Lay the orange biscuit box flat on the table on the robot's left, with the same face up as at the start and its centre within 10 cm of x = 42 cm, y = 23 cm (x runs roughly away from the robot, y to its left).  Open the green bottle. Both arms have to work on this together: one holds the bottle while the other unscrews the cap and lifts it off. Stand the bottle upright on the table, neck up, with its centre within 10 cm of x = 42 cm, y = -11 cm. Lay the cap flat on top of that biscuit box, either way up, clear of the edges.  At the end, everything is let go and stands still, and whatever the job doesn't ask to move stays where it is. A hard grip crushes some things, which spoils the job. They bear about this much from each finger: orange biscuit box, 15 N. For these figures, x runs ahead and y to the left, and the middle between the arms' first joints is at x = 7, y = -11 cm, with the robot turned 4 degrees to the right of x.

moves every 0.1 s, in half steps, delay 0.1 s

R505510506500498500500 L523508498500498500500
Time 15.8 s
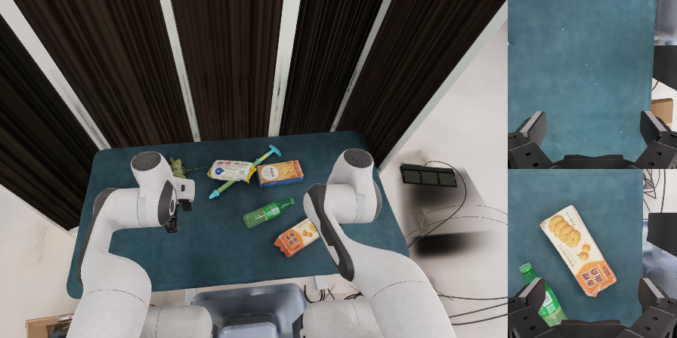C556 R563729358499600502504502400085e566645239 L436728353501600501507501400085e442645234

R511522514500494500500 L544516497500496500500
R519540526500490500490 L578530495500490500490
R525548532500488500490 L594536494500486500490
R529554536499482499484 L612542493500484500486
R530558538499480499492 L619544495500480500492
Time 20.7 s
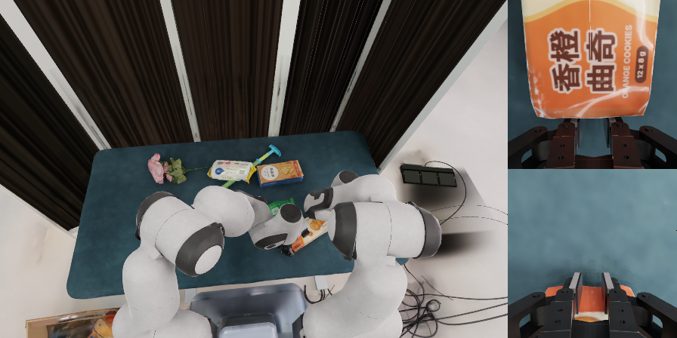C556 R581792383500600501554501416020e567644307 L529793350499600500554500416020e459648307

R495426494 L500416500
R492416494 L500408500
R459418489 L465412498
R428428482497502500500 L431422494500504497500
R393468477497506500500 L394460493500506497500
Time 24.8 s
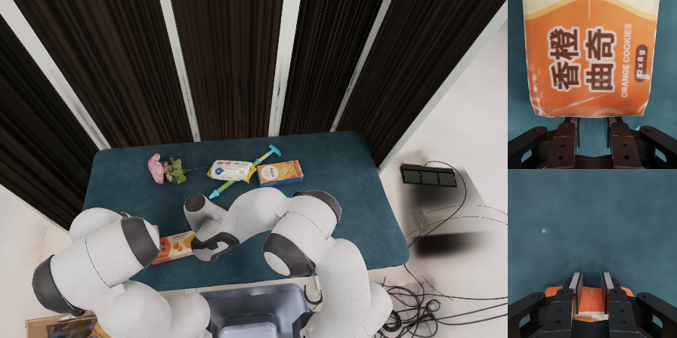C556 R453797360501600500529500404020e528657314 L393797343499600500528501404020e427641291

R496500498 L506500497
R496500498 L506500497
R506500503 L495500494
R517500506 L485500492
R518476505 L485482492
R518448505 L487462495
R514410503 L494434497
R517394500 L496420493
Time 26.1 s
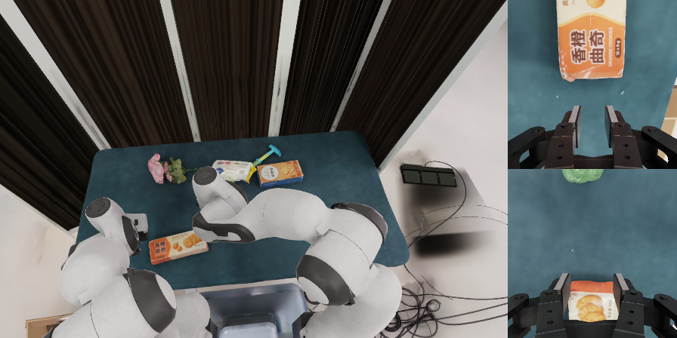C556 R468763366500600500532500405045e545643298 L392768342500600501525501403025e442637261

R628498557500490500532 L535408511499538501513
R623516554500492500526 L549416514500546500522
R622524553499492501516 L553422516500548500514
R619540550499492501507 L563436520499548499525
R616552553499494501500 L566442523499550499516
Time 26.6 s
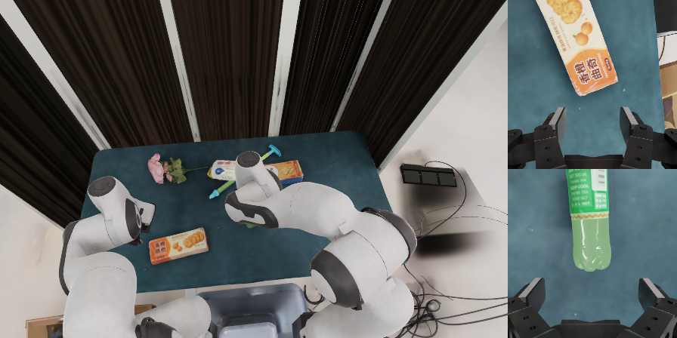C556 R503766382500600500540500408085e553641297 L405745348500600500481500402057e447642243

R591566541 L569448523499550499520
R570568533 L567450522500550500511
R545554521 L567452522500550500518
R534542512 L567452522500550500509
R520520506 L569450523499550499508
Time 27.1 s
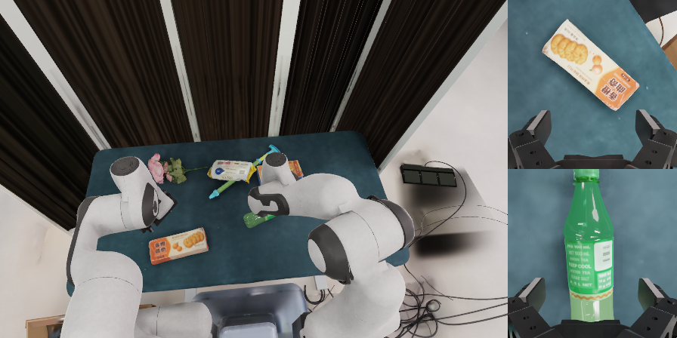C556 R518780390500600499541500409085e554644306 L422733354500600501442500419081e443643238

R510506502 L570448525499550499500
R504498499 L571448526499548501500
R504498499 L573448530499546501500
R504498499 L566454526497538500500
L552460523499528499500
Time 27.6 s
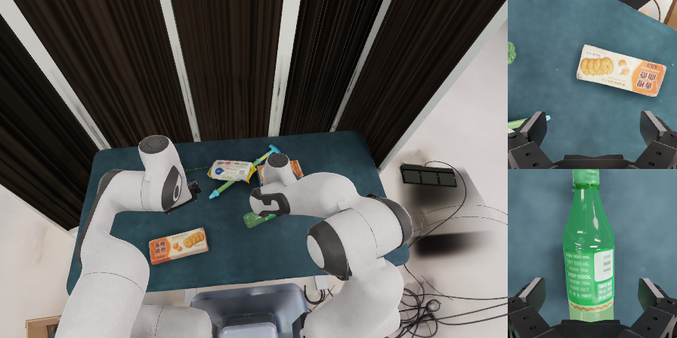C556 R520781390500600499541500409085e554644307 L444719361500600500411500455085e438642241

L535472517500518500500
L527478511500512500500
L510490505
L499496501
L493502498
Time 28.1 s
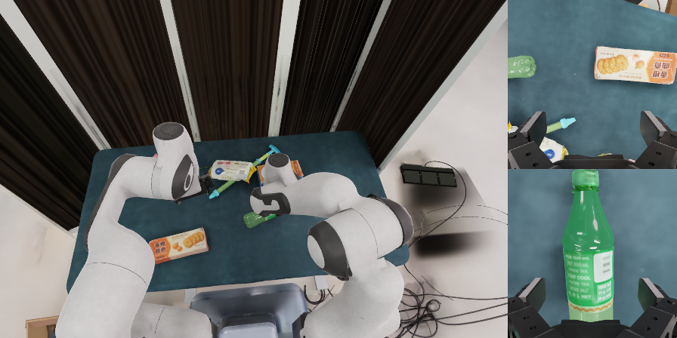C556 R520781390500600499541499409085e554644307 L451714364500600500406500465085e437641245

L493500498
L494500500
L494500500
L494500500
hold
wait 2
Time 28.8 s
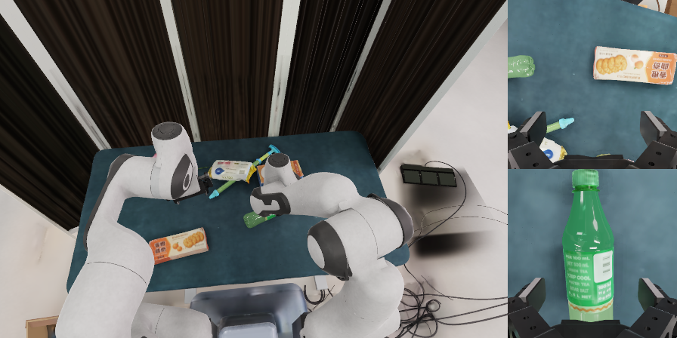C556 R520781390500600499541499409085e554645308 L450715364500600500407500464085e437641245

hold
R504510504500498500500
R507520507
R507540510500496500500
R502550511503494500500
R500552506
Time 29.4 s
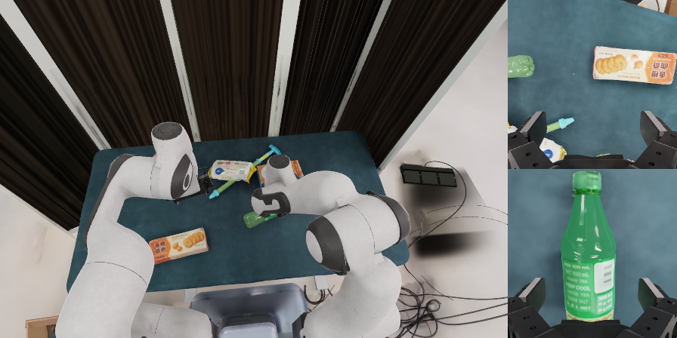C556 R521788391500600499544499410085e554646311 L450715364500600500407500464085e437641245

R500548503
R500540503
R498534504
R498526504
R500522503
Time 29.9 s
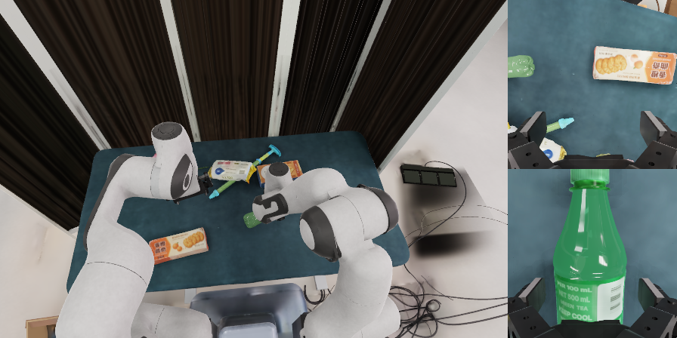C556 R521797391500600500545500411085e552651318 L450715364500600500407500464085e437641245

R500516503
R500514503
R500506503500500500460
R500504503500500500460
R500502503500500500460
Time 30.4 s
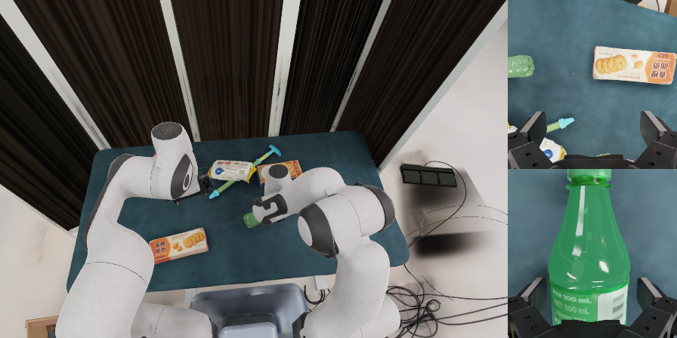C556 R521799392500600500545500411077e552652320 L450715364500600500407500464085e437641245

R499502501500500500460
R499502501500500500460
R499502501500500500460
R500502500500500500460
R500500500500500500460
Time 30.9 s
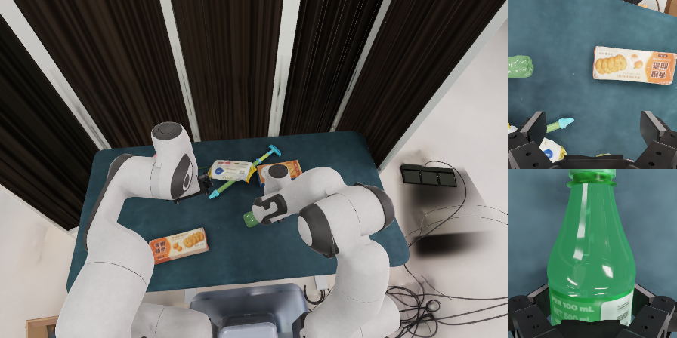C556 R521800392500600500545500411054e552652320 L450715364500600500407500464085e437641245

R500500500500500500460
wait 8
R497474497
R496448493
R495422489500524500490
R493420484499548499490
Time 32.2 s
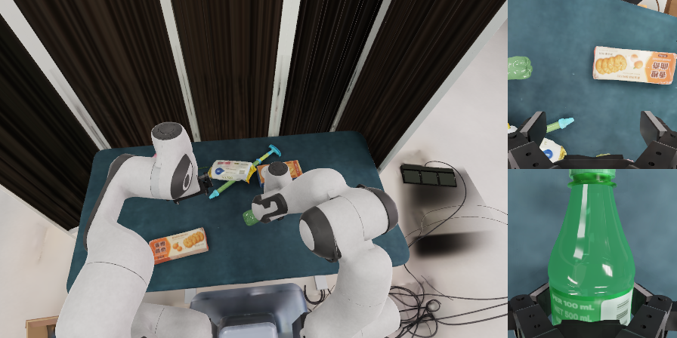C556 R520791391499600500538500408053e553649315 L450715364500600500407500464085e437641245

R495430486499564501490
R493434487498574504490
R496438487494576514490
R495442486491572522490
R490448487488570531490
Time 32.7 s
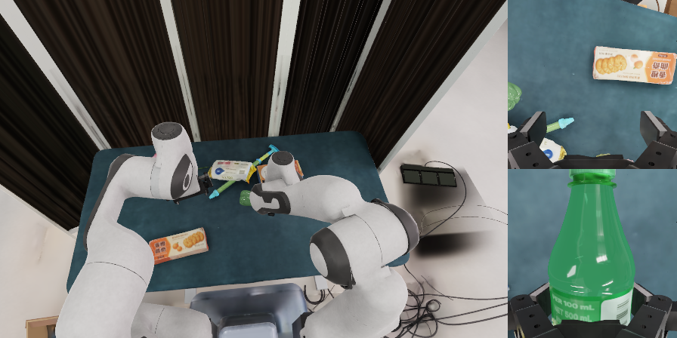C556 R518774389489599498474496404053e556642301 L450715364500600500407500464085e437641245

R492452486485570531490
R488454481478570532490
R485454481475568532490
R486458480471564533490
R485460478468564533490
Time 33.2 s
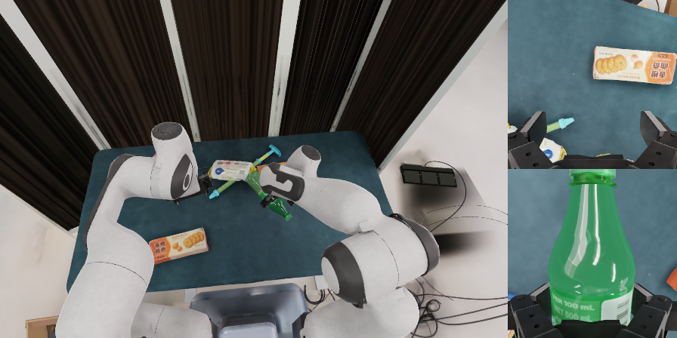C556 R515763386462593496430469436053e560639293 L450715364500600500407500464085e437641245

R482462475462560533490
R479462475460558530490
R477466472455554531490
R478470471452554531490
R477476467448550532490
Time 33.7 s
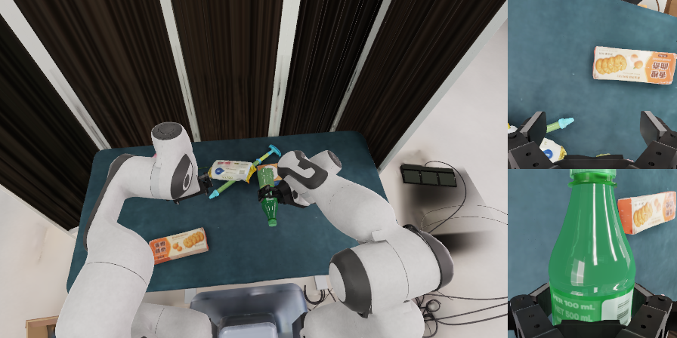C556 R509753379431572493427431505053e563638288 L450715364500600500407500464085e437641245

R477478467445546532490
R471480464441540534490
R473484465440538532490
R470490462435532531490
R467494462434530532490
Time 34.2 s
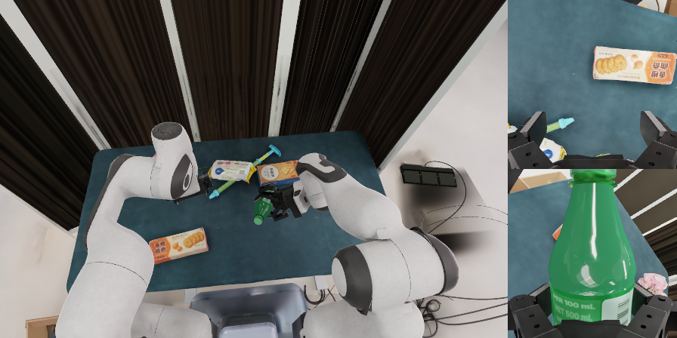C556 R502748371412547491458432560053e564638289 L450715364500600500407500464085e437641245

R466494461431524532490
R467494459431520532490
R464502457430514531490 L527500494500500500492
R463514455428510532490 L553500486500500500492
R473544465444504525490 L593500476500500500481
